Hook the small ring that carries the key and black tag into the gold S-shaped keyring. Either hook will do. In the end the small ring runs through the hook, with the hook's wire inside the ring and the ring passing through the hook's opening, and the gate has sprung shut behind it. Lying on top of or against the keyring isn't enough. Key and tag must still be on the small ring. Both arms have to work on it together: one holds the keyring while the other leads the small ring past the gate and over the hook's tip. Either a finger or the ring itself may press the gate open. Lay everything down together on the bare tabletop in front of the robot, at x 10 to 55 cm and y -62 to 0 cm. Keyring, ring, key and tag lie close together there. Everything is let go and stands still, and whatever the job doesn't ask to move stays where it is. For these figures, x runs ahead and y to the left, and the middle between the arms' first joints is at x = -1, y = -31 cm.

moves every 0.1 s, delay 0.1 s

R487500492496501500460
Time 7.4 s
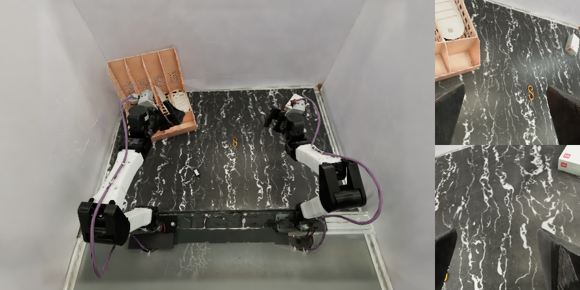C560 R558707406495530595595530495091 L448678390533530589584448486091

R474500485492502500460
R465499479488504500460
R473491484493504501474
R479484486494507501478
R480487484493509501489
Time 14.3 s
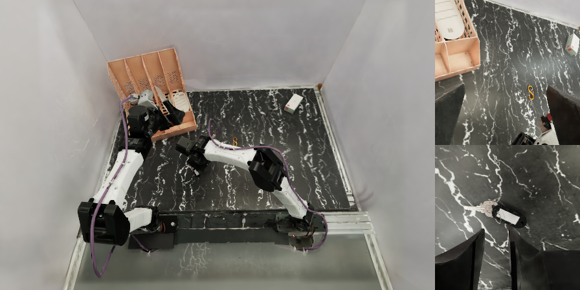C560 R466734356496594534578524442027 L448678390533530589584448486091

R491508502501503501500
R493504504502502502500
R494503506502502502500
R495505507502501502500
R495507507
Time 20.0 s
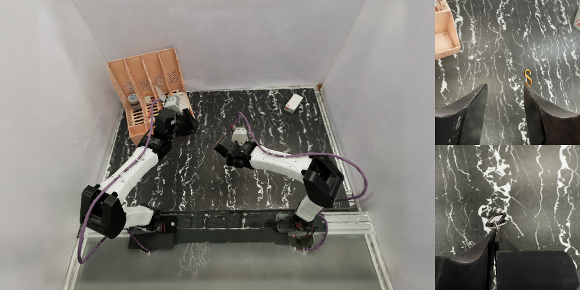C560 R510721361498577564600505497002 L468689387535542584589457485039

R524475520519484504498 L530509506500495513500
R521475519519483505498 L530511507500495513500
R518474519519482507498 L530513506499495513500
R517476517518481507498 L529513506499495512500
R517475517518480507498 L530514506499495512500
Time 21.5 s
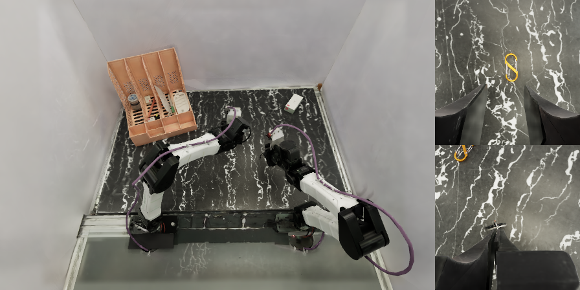C560 R543721369462548579590501543002 L509719389511564576599496488039

R483468508515489506498 L503512505501496503500
R485470507513491506499 L504510508502496501500
R488472507511493505499 L505511508503497501500
R489474506510494505499 L506505508503497500500
R491477506509496504499 L506501508504497499500
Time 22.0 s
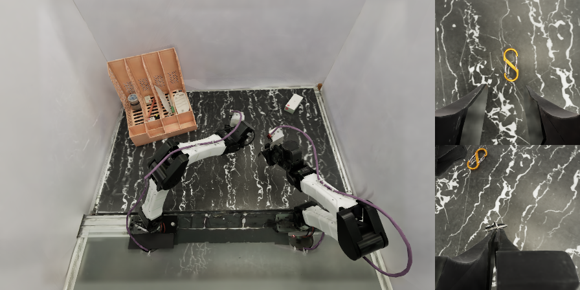C560 R540719370454542578587501550002 L510727389507566574599501490039

R494481506508497503499 L505499508504497499500
R496486505505499502499 L505500508505497499500
R498492503503499501499 L505502508504498499500
R500496502 L504504508504498499500
R500497502 L503505507503498500500
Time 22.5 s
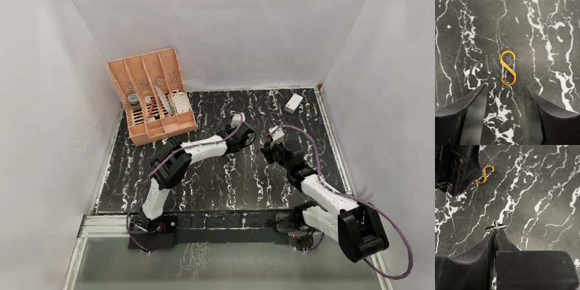C560 R538714371450535579585500553002 L512729390508566575600500490039

R501498501 L502504506503498500500
L500503505502498501500
L500500504502498501500
L499499504502498501500
L499499504502498501500
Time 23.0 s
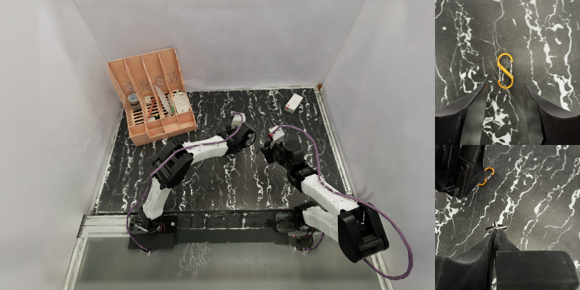C560 R538713371450534579585500553002 L512730391508565576600499490039

L499499504502498501500
L499499504502498501500
L500498503
L501497503
L502495502
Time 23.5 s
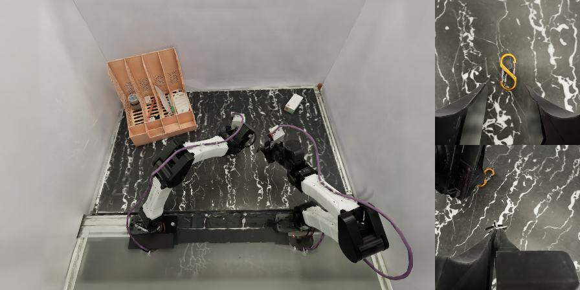C560 R538713372450534580585500553002 L512731391506565576600501492039

L502496501
L502498500
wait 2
L502507500
L501514500
L501515500
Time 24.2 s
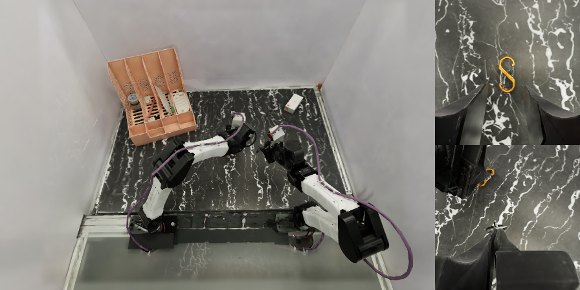C560 R538713372450534580585500553002 L512730392506563577600500492039

L499519500
L497521500
L496522499
L495522498
L494521498
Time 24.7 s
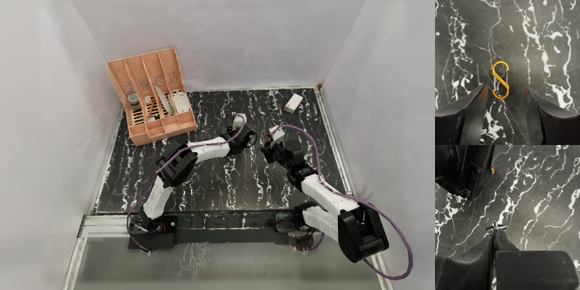C560 R538713371450535579585500553002 L514733393507562578600498492039

L494520498
L493519499
L493520498
L492520498498500502500
L493518497498500502500
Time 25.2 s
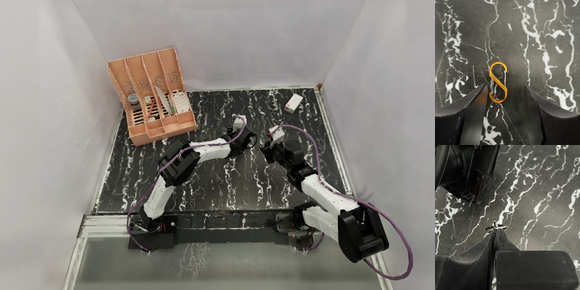C560 R538713371450535579585500553002 L515737394507562578600498492039

L492515496498501503500
L493512496498501502500
L492511496498501503500
L492511496498500503500
L493510496498501503500
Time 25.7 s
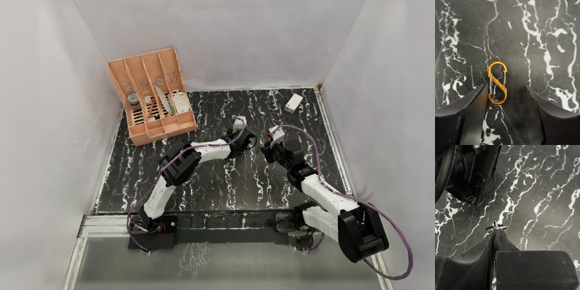C560 R538713371450535579585500553002 L515738394507562578600498492039

L493509497498500502500
L495507498
L497503500
hold
hold
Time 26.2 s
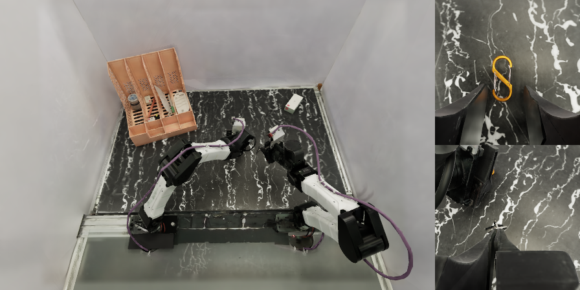C560 R538713371450535579585500553002 L513740393506563577600500492039

L499501501499500500462
L499501501499501500462
L500500500499501500476
L501501500499501500480
L501501499500501501480
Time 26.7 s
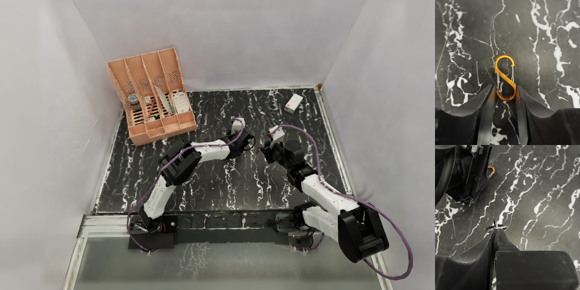C560 R538713371450535579585500553002 L513741393506563577600499493021

L502500498500501501480
L501495498
L501490498
L501480497500508500490
L500469495500516500490
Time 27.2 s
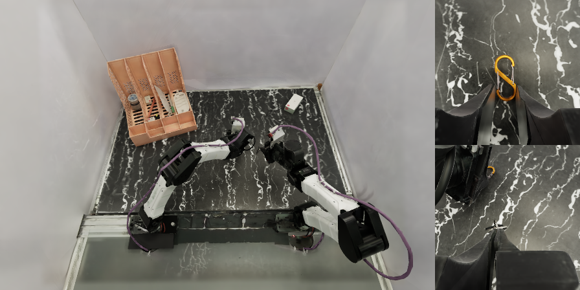C560 R538713371450535579585500553002 L513741393506563577600500492021

L499461492500522500490
L498452491501525498490
L501447492503527496490
L503447490503528495490
R486500497502498502499 L502453486503529496490
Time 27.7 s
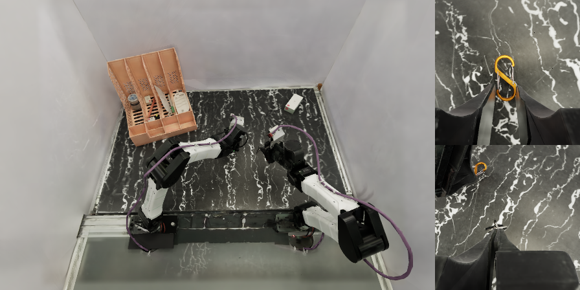C560 R538713371450535579585500553002 L509733389522567571595502469021

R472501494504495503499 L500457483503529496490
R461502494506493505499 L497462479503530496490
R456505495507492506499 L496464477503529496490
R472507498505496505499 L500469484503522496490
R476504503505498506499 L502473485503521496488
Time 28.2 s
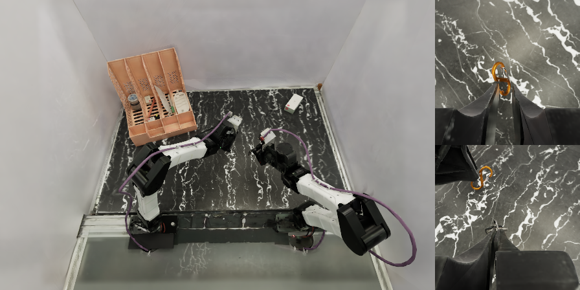C560 R527714369442530576579499561002 L505724383543567560581500441006

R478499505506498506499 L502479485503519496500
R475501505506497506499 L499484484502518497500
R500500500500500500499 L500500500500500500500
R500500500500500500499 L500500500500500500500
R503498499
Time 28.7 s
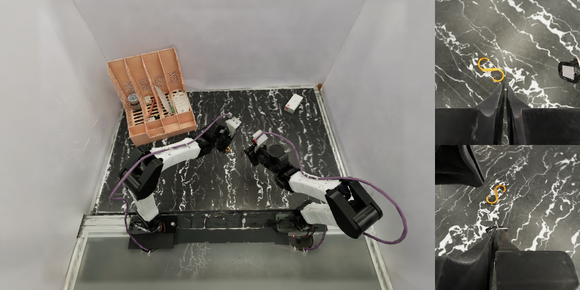C560 R521715370439526575577499564002 L503722380553567553571500429000

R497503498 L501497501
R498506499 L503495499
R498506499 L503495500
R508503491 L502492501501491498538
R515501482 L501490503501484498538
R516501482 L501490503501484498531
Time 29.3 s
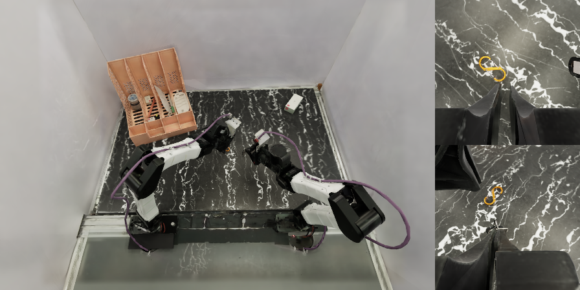C560 R522714370439525575578499563002 L503723380550567554573500431021

R516504480 L501490505501480497500
R513512482496498498499 L500489508502476496500
R510519483494498496499 L500491511502472496500
R507518487495498497499 L500494511502469496500
R503516491495497497499 L499498509502468497500
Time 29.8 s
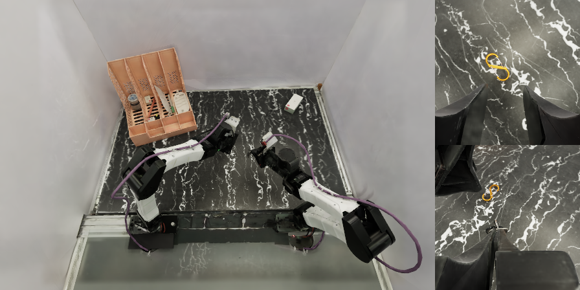C560 R527710366440522577579499561002 L503723381538567564586500449038

R502517492496497497499 L497501507502467497500
R501516493496498497499 L496501506503467497500
R501514493496498498499 L495500506504466497500
R500512494497498498499 L495500506504466497500
R500508496 L494500505504466498500
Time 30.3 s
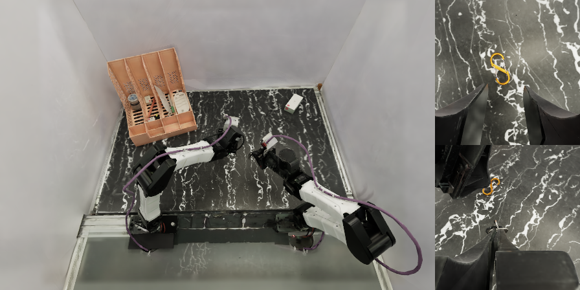C560 R528712365440525576578499562002 L504726383515566574598500481038

R500504498 L493501504504474499500
L492502502503482500500
L491502500503489500500
L494501501503492500500
L496500501503494500500
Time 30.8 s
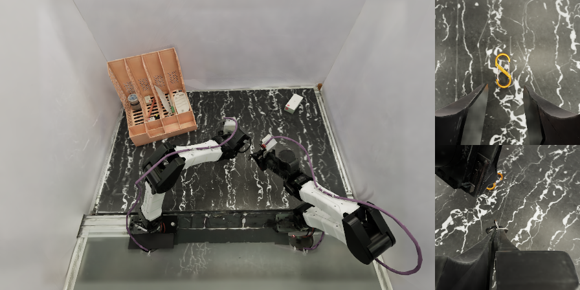C560 R528714364439527575577499564002 L503728384499565576600499502038

L497500501502495500500
L497500500502496501500
L497499500502497501500
L497498500502497501500
L497498500502497501500
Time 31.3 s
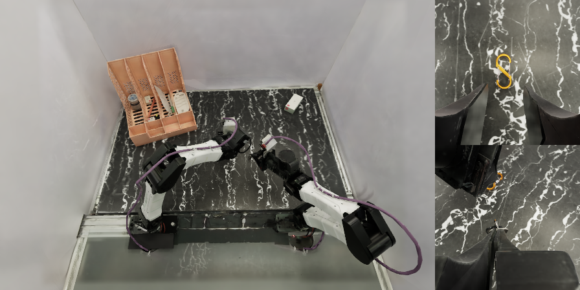C560 R528714364439527575577499564002 L503729384498565576600498504038

L498498500502497501500
L498499500
hold
hold
hold
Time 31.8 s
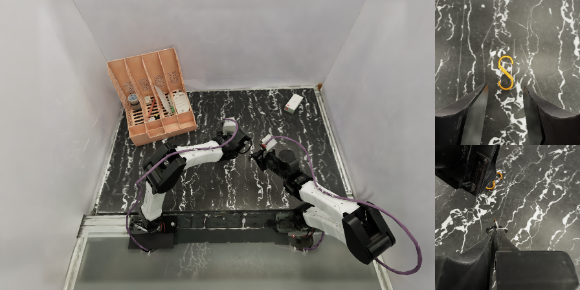C560 R528714364439527575577499564002 L503728384495563578600499507038

hold
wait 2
L501508502
L500517504
L500517504
L499519505500500500500
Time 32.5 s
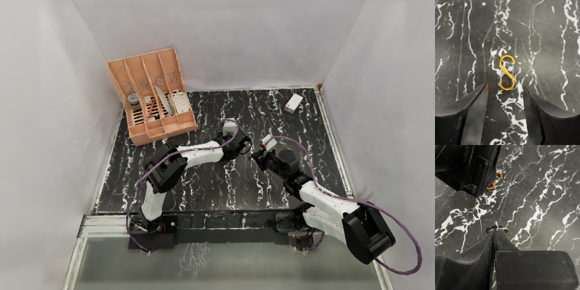C560 R528714364439527575577499564002 L502731384495563577600500507038

L499518504
L499516505
L498516505
L497512504
L498510505
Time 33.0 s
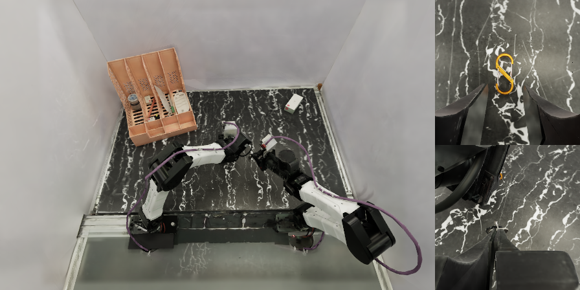C560 R528714364439527575577499564002 L503736385494564577600500507038

L497509505
L497511505
L495512505
L495512504
L495509504
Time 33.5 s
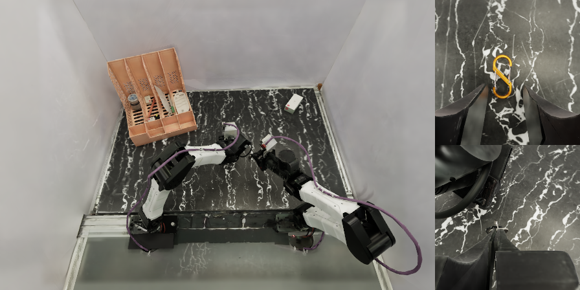C560 R528714364439527575577499564002 L503739385494563577600499508038

L496506503
L497504503
L496504502
L496504502
L496504502
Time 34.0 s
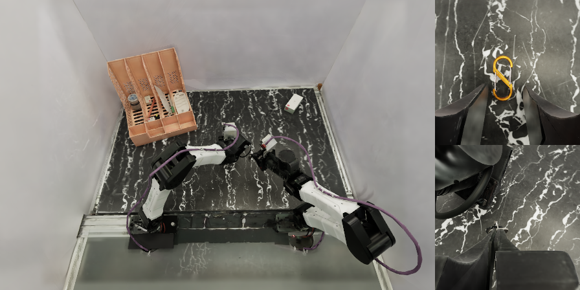C560 R528714364439527575577499564002 L503740386494563578600499508038

L497503502
L499502501
hold
L502501499
L501501499
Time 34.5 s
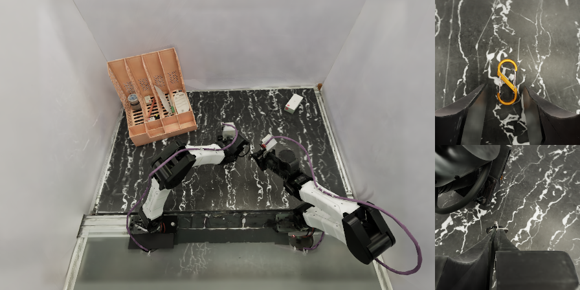C560 R528714364439526575577499564002 L502741387494563578600500508038

L501501499
hold
hold
hold
L500501499499500501462
L500501499499500501462
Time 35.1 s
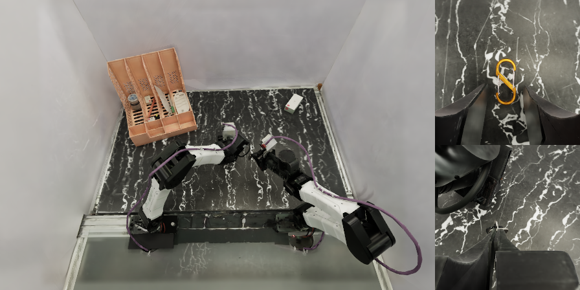C560 R528714364439526575577499564002 L502741387495563578600499507031

L499501499499500501476
L499501499499500501480
L499501499499500501480
L499501499499500501480
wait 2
L499495499
L499490499
